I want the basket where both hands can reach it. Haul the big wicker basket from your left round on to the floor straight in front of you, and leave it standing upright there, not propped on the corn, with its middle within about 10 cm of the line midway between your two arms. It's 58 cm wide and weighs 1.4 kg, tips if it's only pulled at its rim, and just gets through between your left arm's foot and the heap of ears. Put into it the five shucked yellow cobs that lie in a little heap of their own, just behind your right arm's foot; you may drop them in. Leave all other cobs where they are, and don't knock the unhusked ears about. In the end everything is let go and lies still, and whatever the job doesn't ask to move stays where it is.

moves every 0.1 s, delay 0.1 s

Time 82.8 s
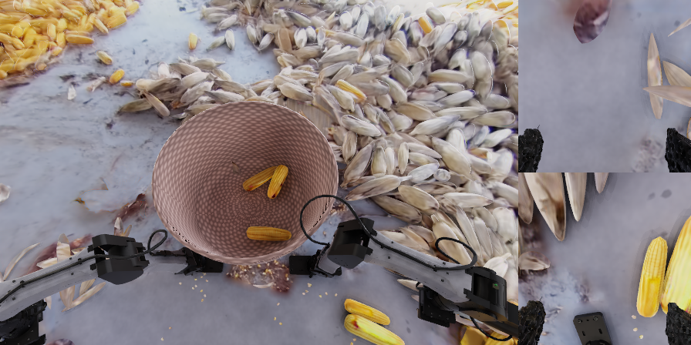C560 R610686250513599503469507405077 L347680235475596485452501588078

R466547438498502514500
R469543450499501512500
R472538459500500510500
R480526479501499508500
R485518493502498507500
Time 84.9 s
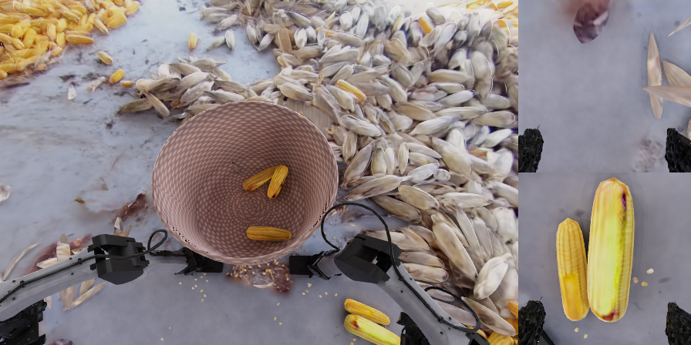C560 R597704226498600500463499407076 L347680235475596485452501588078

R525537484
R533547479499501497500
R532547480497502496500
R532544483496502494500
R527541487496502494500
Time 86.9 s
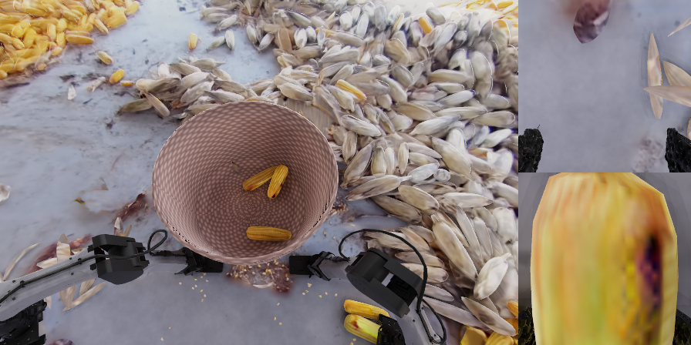C560 R595738225495600503462501407072 L347680235475596485452501588078

R508494494497500495500
R506497497498500496500
R504499499
R503500500
hold
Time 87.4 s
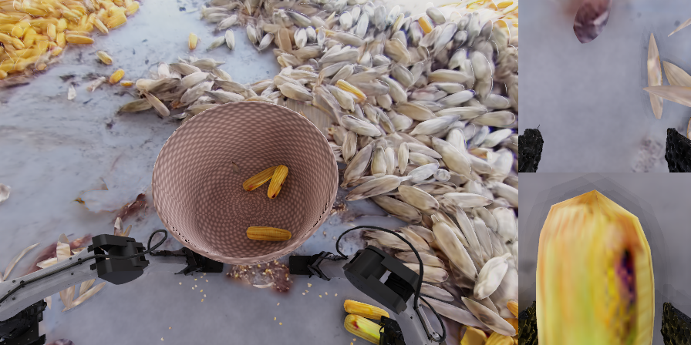C560 R597736223499600500462499407072 L347680235475596485452501588078

hold
hold
hold
R500500500500500501460
R500500500500500501460
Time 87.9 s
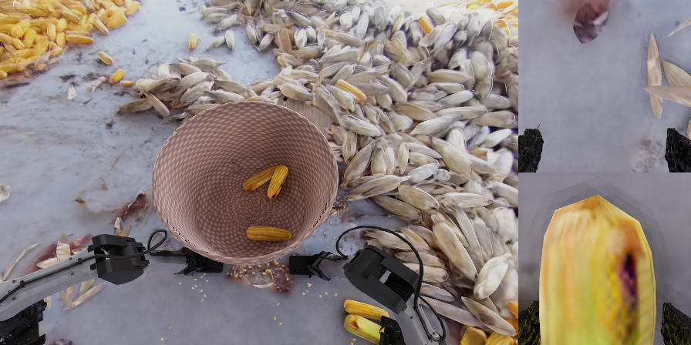C560 R597736223500600500462500407063 L347680235475596485452501588078

R499500500500500501460
R498500499500500501460
R498500499500500501460
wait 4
R499485500
R499470500
R499446501
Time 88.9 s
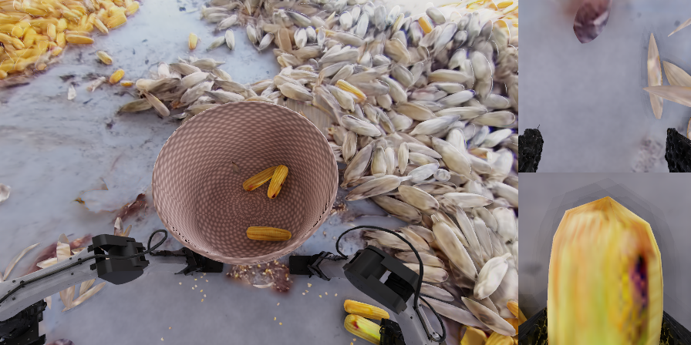C560 R597736224500600501462501407054 L347680235475596485452501588078

R501426501
R505417517501500498490
R505420536506500498490
R507433560512500499490
R512442575516501498490
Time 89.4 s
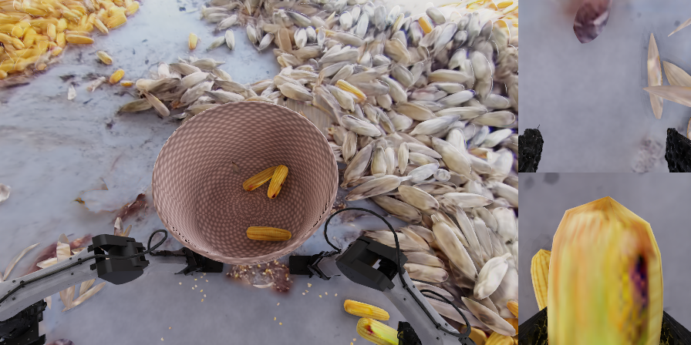C560 R601710224504600498463500407054 L347680235475596485452501588078

R516449584518502496490
R517452586518504495490
R518454587519506494490
R518455587519507493490
R517456586520507493490
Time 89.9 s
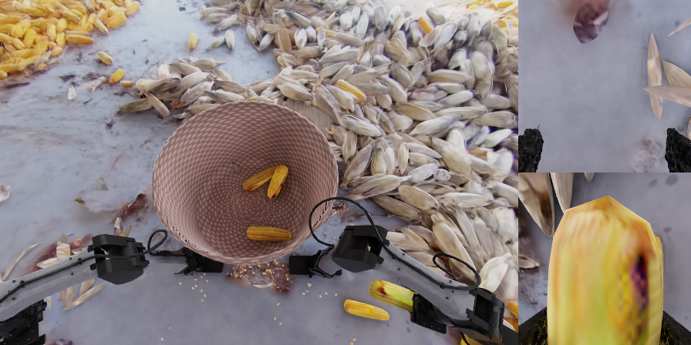C560 R610693252510599514469516406054 L347680235475596485452501588078

R515456586521507494490
R513455586522507495490
R511454587523507495490
R505451586524506497490
R500447585525506497490
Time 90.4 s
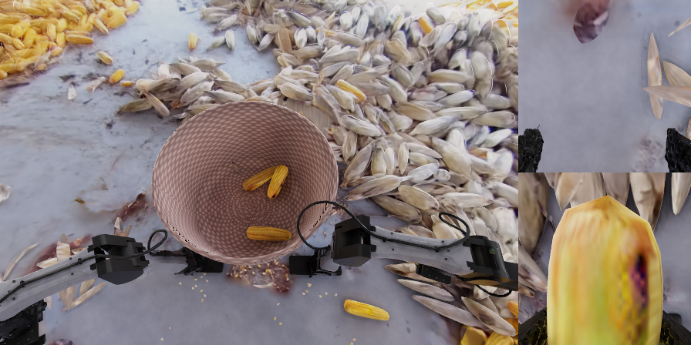C560 R619680283517593531471535411054 L347680235475596485452501588078

R492443583525505499490
R486442582525504500490
R478440579525502501490
R472438576525500502490
R464437572525498504490
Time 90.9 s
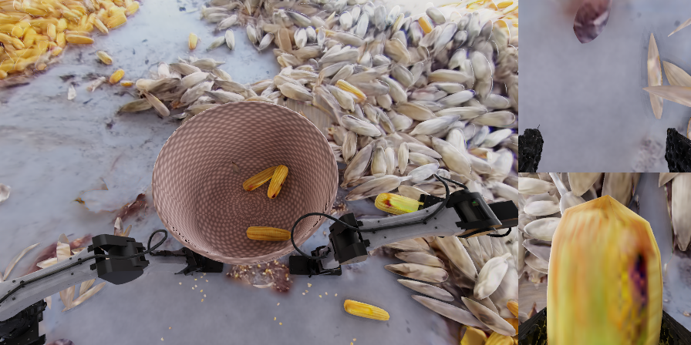C560 R617663313519584550474554420054 L347680235475596485452501588078

R459436569524497504490
R452440564523494505490
R447442560521492506490
R438447552518489505490
R432451547516487504490
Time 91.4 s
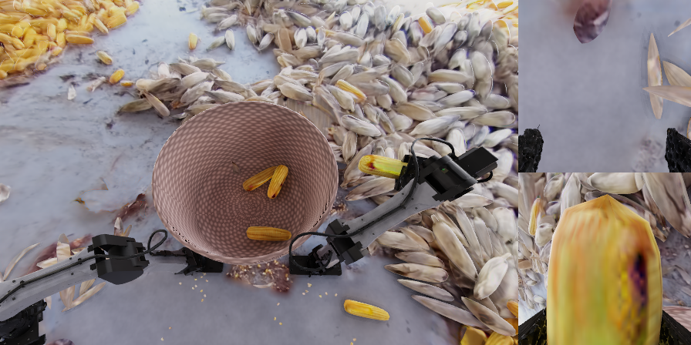C560 R601644337513573567482568429054 L347680235475596485452501588078

R425461537513484503490
R422465527511483501490
R420469517510482498490
R419470510510481496490
R419476507509479496490
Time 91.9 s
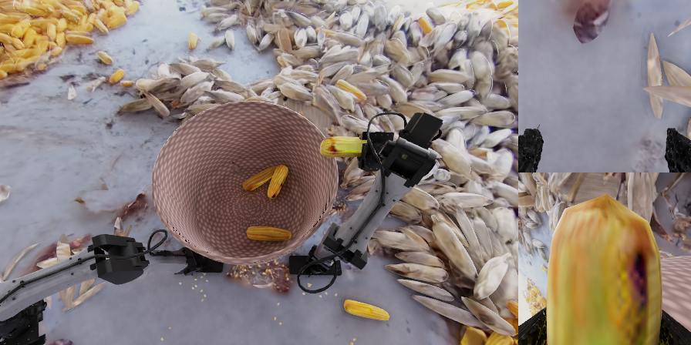C560 R569636351491569572501572431054 L347680235475596485452501588078

R421482507508478496490
R430489508506479497490
R436493510506481497490
R450494511506486498490
R458494513507489500490
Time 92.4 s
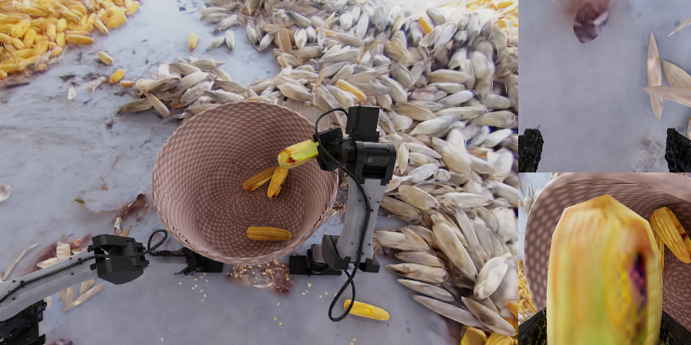C560 R537636350470572563531569435054 L347680235475596485452501588078

R476489517508496501490
R487487519509500502490
R493484519510502503490
R494484519510501504490
R493484519510501504490
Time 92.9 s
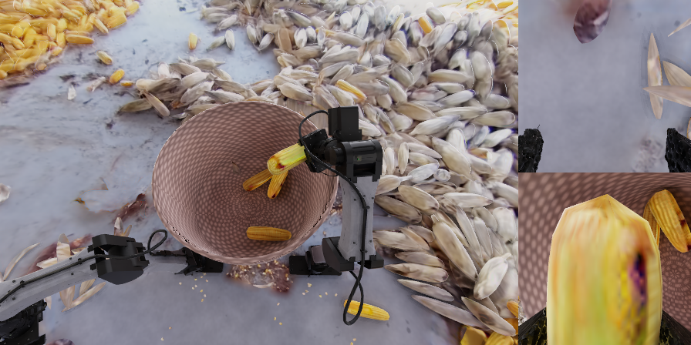C560 R530638350468574559538567436054 L347680235475596485452501588078

R493484518509500504490
R493485516509500504490
R495487514508500503490
R495488511507500503490
R497492508505499502490
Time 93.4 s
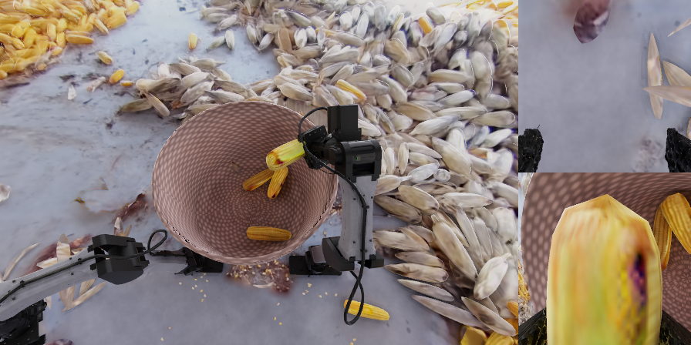C560 R529635353467570563535571439054 L347680235475596485452501588078

R498495505
R498498502
hold
hold
hold
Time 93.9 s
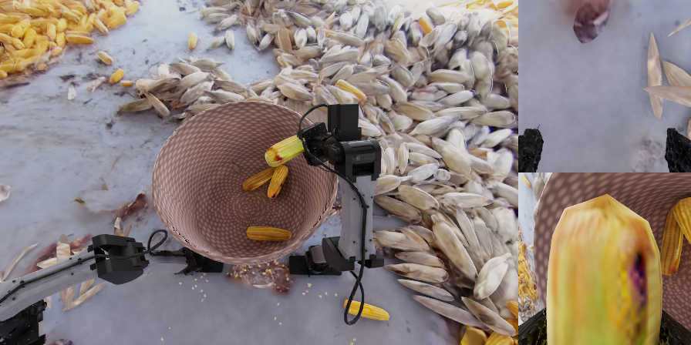C560 R529634354466567566535574442054 L347680235475596485452501588078

hold
hold
hold
hold
R501501500499500500524
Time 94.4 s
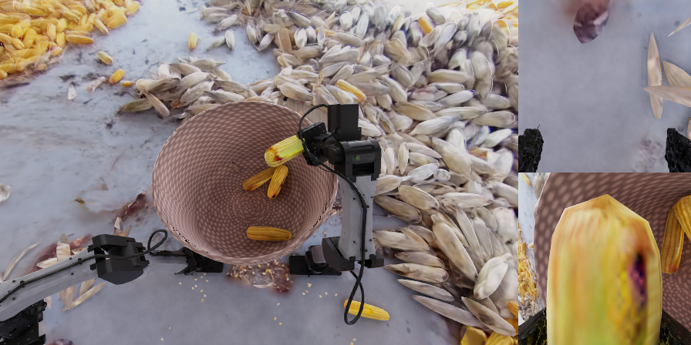C560 R528634354465567565535574442054 L347680235475596485452501588078

R501501500499500500524
R500501500499500500521
R501502499
R502503498
R503504498498501498500
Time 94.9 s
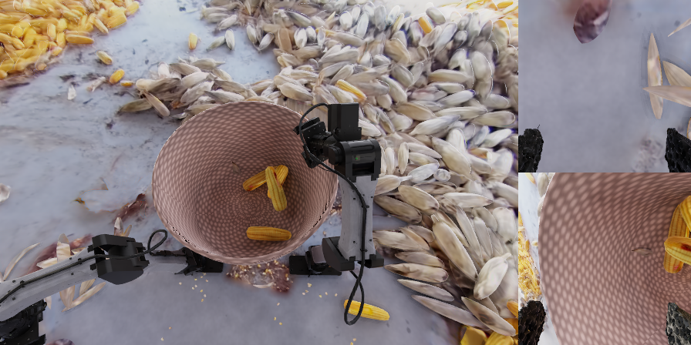C560 R528633355464566566534575444077 L347680235475596485452501588078

R516500497500505496500
R530495496502508494500
R552491493504514491500
R565489490505517488500
R574499487501518485500
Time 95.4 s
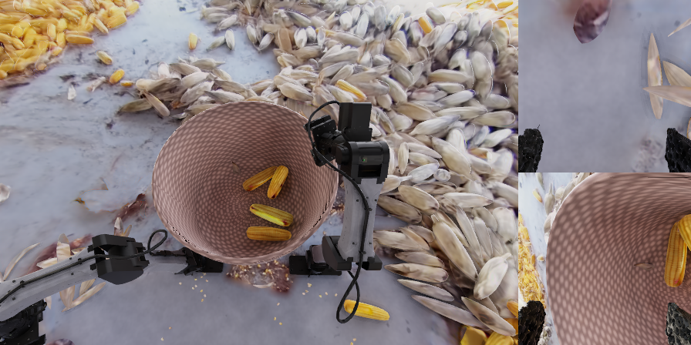C560 R538630356473564572530577443077 L347680235475596485452501588078

R577505483498518483500
R576518481493516484500
R573527480489514485500
R569537479485511489500
R566545478481509492500
